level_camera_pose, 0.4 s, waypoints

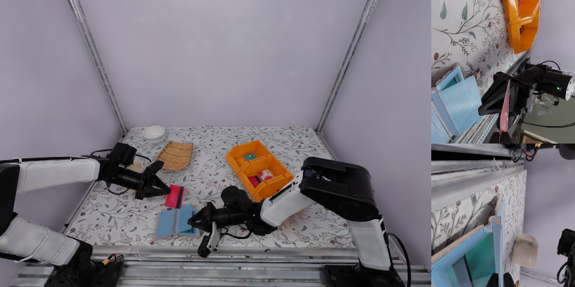R -88 606 316, -93 36 4, -36 -93 2, 3. L -172 527 386, 91 42 -7, 42 -91 -2, 1. Camera 666, -1 64 77, 100 1 0
R478652329407536504464407502003 L457632346591542493542409498001

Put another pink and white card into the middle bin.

R477654329416554505447416503000 L469631358580559510560420497000
